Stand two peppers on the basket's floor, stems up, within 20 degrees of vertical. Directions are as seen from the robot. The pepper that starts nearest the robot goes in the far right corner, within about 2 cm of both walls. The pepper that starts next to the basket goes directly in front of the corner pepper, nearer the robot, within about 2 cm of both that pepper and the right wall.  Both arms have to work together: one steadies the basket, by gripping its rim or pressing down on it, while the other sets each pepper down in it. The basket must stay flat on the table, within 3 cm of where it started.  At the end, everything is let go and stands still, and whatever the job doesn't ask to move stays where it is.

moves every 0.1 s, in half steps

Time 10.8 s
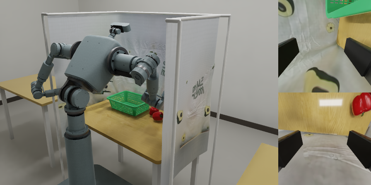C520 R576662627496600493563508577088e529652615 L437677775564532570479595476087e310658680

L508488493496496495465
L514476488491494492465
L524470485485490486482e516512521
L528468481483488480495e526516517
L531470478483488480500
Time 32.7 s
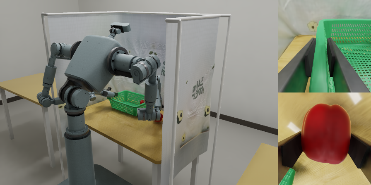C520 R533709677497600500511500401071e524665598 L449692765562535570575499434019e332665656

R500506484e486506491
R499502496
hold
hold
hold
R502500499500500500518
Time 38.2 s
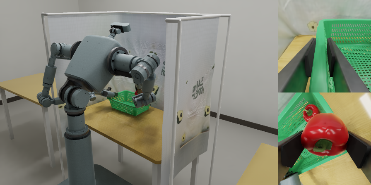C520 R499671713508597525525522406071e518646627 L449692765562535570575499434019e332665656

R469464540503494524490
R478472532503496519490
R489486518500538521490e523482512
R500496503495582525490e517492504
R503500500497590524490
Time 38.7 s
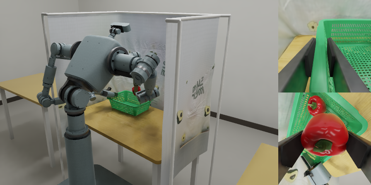C520 R494666719495596526491525404071e524640631 L449692765562535570575499434019e332665656

R500500500497590524490
R497502500495592525490e510496502
R500500500495592525490e513494502
R503500500495590525490
R501500502495590525490
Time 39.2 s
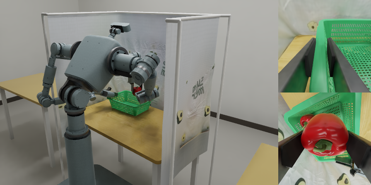C520 R495666718496596526409507458071e523641631 L449692765562535570575499434019e332665656

R497500500495590525490e508496501
R500500500497590524490e511496501
R503500500498548513490
R500500500498506501490
hold
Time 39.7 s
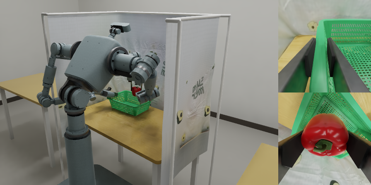C520 R494666719495596526400494505071e524640631 L449692765562535570575499434019e332665656

hold
hold
R500514503e506504495
R498554513502494499490e522510486
R499598517502488499490e540516476
R505630512499488498490e548518469
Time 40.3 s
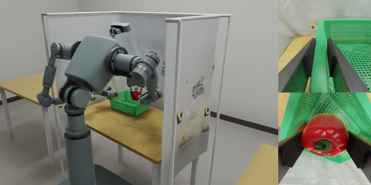C520 R493681722494596527400494499071e529642628 L449692765562535570575499434019e332665656

R511638501499490498490e548518467
R516620491497494500490e542514469
R515578490497496500490e528508481
R509532495e513504491
R502506499
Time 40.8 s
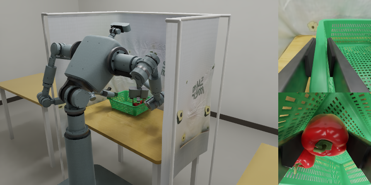C520 R496703721493596525400494495071e537645623 L449692765562535570575499434019e332665656

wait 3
R502502499
R503504500
R501504502e472520490
R501504502e465524488
R497506500
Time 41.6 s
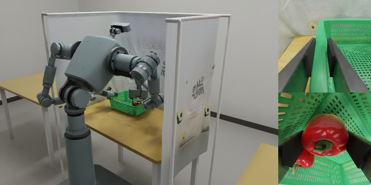C520 R496703721493596526400494495071e533648622 L449692765562535570575499434019e332665656

R500506500
R503504500
R503504500e482514492
R503504500e478516490
R497504500
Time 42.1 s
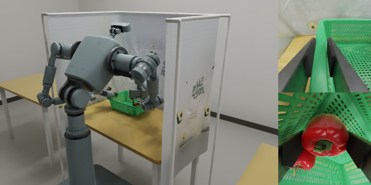C520 R497704722493596526400494495071e530649621 L449692765562535570575499434019e332665656

R498504501
R500506500
R502506499
R500500500
R500500500
R500500500
hold
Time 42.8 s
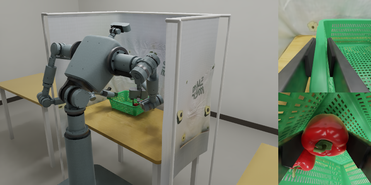C520 R497705722493596526400494495071e530649621 L449692765562535570575499434019e332665656

R502500499500500500514
R502500499500500500509
hold
hold
hold
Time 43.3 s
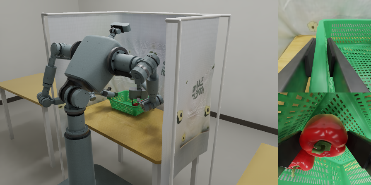C520 R496704722492596526400493495080e530649621 L449692765562535570575499434019e332665656

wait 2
R500482497
R502464496
R503440495
R506422492
R506416492
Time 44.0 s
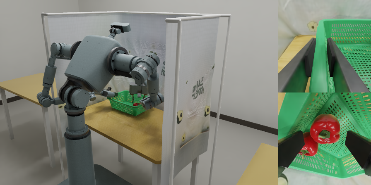C520 R498693720493597525400494494080e531647622 L449692765562535570575499434019e332665656

R506416492
R504434489
R501452486
R501476492
R499494498e511494501
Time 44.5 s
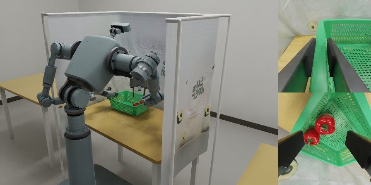C520 R498677717492596526400494494080e533644625 L449692765562535570575499434019e332665656

Re510496499
hold
hold
hold
L500500500500500500526
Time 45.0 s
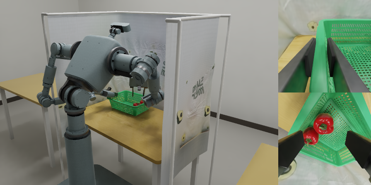C520 R498677717492596526400493494080e533643626 L449692765562535570575499434026e332665656

L500500500500500500526
L500500500499500498511
hold
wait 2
L505476503506500495500
L509452508512500490500
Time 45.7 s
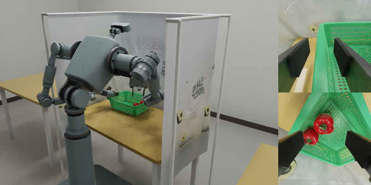C520 R498677717492596526400493494080e533643626 L449690766563533571575500434045e332665655

L509436513517500486500
L510424515518498481500
L505458509509498489500
L500494503e498500501
hold
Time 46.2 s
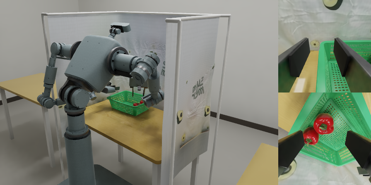C520 R498677717492596526400493494080e533643626 L451677768565518574575499434045e338664648

hold
hold
hold
hold
hold
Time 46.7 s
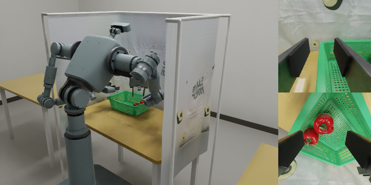C520 R498677717492596526400493494080e533643626 L451677768565518574575499434045e338664649

hold
hold
hold
hold
hold
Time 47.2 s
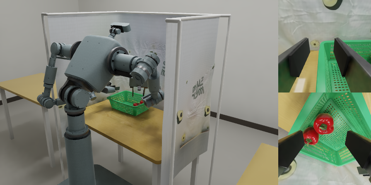C520 R498677717492596526400493494080e533643626 L451677768565518574575499434045e338664649

hold
hold
hold
hold
hold
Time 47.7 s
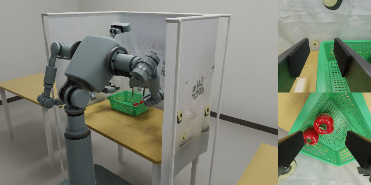C520 R498677717492596526400493494080e533643626 L451677768565518574575499434045e338664649

done
